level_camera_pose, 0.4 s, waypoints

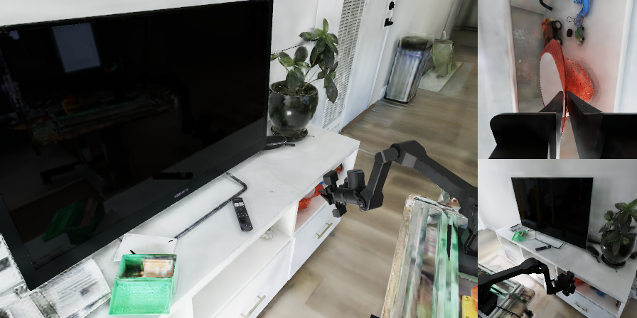R 358 830 1061, -55 42 72, 33 90 -28, 3. Camera 944, 1 54 84, 100 -2 0
R589707515445542572533590472003

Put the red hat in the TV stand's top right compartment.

R589708515444542572532591472000
